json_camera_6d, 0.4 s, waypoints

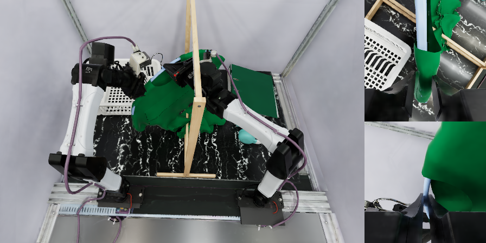R -53 -204 720, -59 -69 42, 22 37 90, 7. L -147 -121 738, 65 -6 76, 57 70 -44, 25. Camera 918, 2 -50 -87
{"right": {"position": [-0.053, -0.204, 0.720], "rotation": [0.779, -0.624, 0.069, 0.217, 0.370, 0.903], "gripper": 0.007}, "left": {"position": [-0.147, -0.121, 0.738], "rotation": [0.503, -0.714, -0.486, 0.568, 0.698, -0.436], "gripper": 0.025}}

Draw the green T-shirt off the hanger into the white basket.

{"right": {"position": [-0.053, -0.206, 0.715], "rotation": [0.779, -0.626, 0.004, 0.194, 0.249, 0.949], "gripper": 0.000}, "left": {"position": [-0.153, -0.121, 0.727], "rotation": [0.475, -0.702, -0.530, 0.564, 0.706, -0.428], "gripper": 0.001}}
